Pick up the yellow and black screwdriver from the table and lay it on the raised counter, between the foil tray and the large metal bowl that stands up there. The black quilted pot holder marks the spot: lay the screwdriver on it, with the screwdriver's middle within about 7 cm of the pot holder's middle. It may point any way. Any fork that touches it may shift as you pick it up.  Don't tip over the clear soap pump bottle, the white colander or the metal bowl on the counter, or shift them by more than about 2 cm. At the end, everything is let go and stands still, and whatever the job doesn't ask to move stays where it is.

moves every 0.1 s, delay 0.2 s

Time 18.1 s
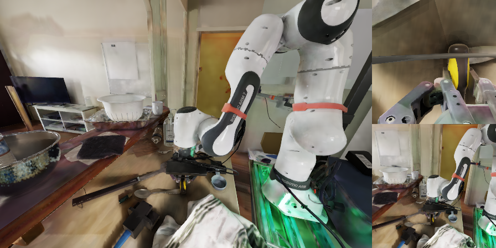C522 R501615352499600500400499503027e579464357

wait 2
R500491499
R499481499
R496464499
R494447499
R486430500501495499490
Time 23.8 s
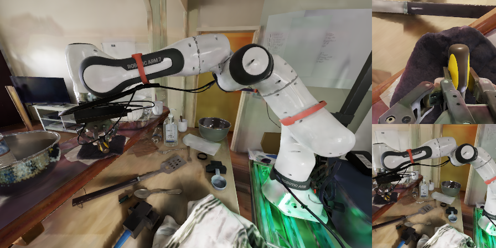C522 R419572358495600504425499434027e542496361

R502498501
R502498501
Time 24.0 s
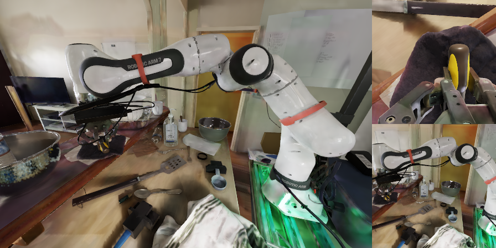C522 R419572358495600504425499434027e542496361

R502498501
R502499500
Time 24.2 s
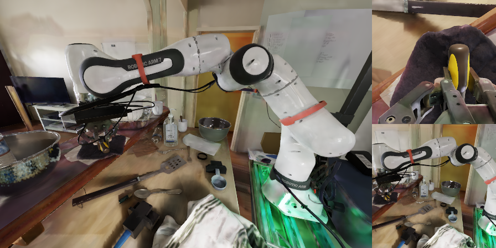C522 R419572358495600505425499434027e543496361

hold
hold
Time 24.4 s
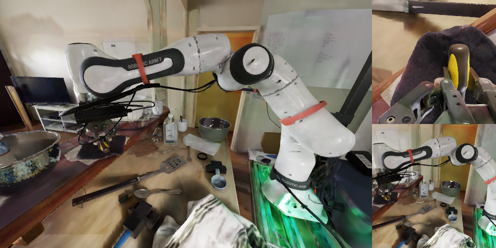C522 R419572358495600505425499434027e543496361

hold
R500500500500501500521
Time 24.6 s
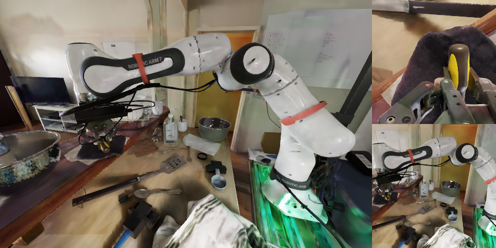C522 R420572358495600505425500434027e543496361

R500499500500501500521
R500499500500501500521
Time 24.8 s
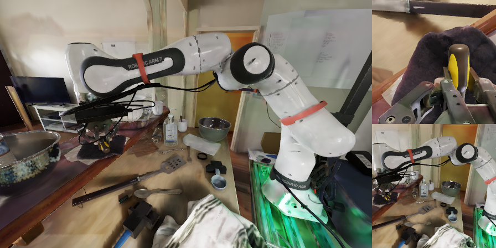C522 R420571358495600505425500434027e543496361

R500499500500501500514
hold
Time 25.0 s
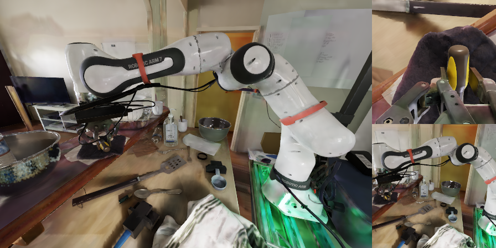C522 R420571358495600505425500434039e543495361

hold
R500492500
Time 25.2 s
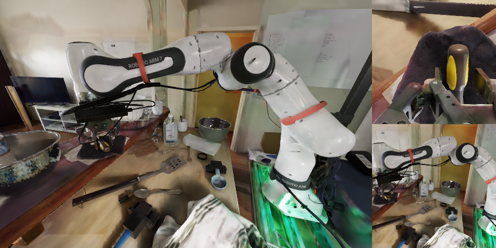C522 R420571358495600505425500434048e543495361

R500484500
R504466499
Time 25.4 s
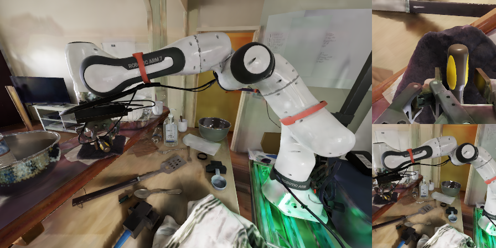C522 R420571358495600505425500434048e543495361

R508450499
R519442498
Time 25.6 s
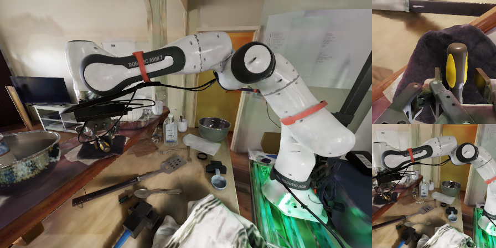C522 R419569358494600505425499434048e544495361

R528439495
R535450493497499498500
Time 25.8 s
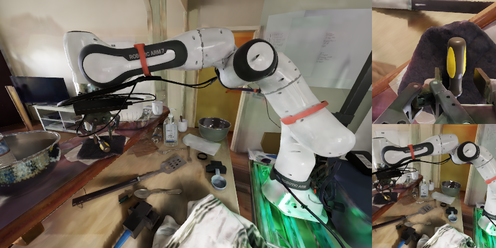C522 R420562359494600507424499435048e545493360

R540462493497499497500
R533481495497498496500
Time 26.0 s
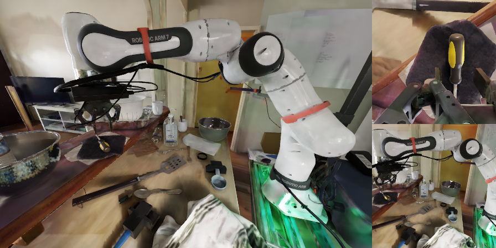C522 R422555359493599507424499435048e547490360

R525493496498498496500
R516501495497498497500
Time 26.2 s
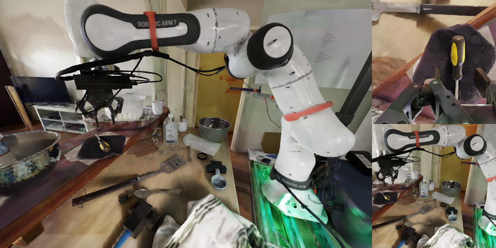C522 R427546359493599507423499436048e552484359

R510504494497498497500
R506503494496498498500
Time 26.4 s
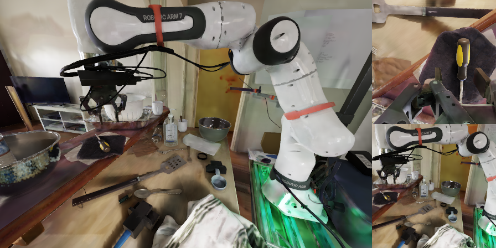C522 R430545359493599508423500436048e554481359

R504501494496498499500
R502499495497498499500
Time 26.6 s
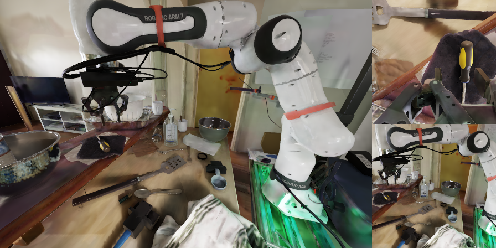C522 R431545359494600508423501436048e555481359

R501498497498498499500
R501498498
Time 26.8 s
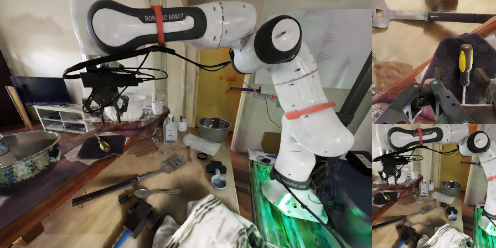C522 R432546358495600506423500436048e555481359

hold
hold
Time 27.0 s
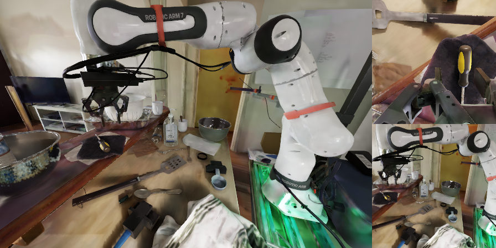C522 R432546358495600505424500435048e555481360

hold
hold
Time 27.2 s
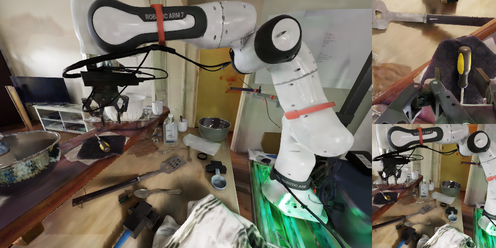C522 R432546357495600505424500435048e555480360

hold
R498499500
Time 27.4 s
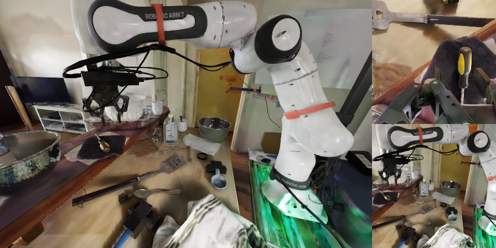C522 R432546357496600505424500434048e555480360

R498499500
R498500500
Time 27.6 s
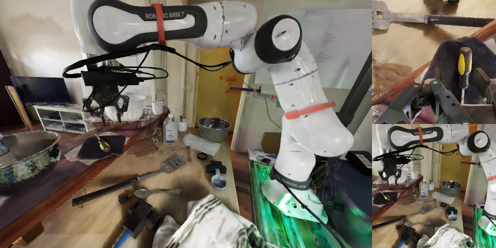C522 R432546358496600505424500435048e555480360

R498501500
R498502500
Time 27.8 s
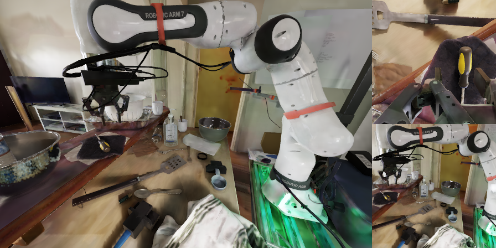C522 R432545358496600505424500435048e555480360

R498502499
R498502500
R498502500
R498502500
R498501500
hold
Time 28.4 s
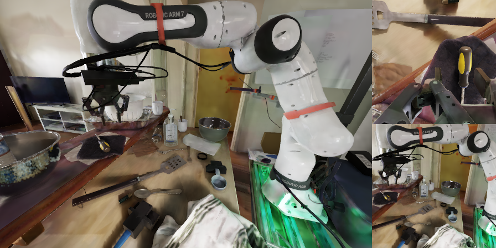C522 R432545358496600505424500435048e555480360

hold
hold
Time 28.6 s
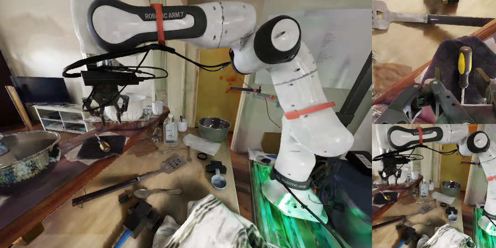C522 R432546358496600505424500435048e555481360

hold
hold
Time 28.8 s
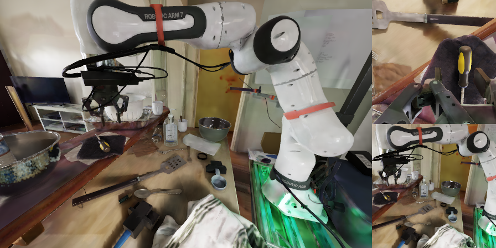C522 R432546358496600504424500435048e555481360

hold
hold
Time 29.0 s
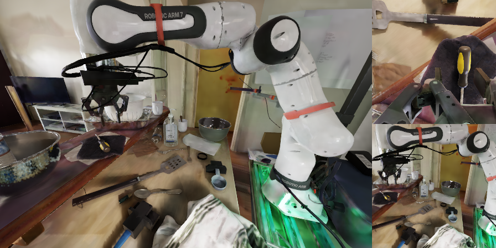C522 R432546358496600504424500435048e555481360

done
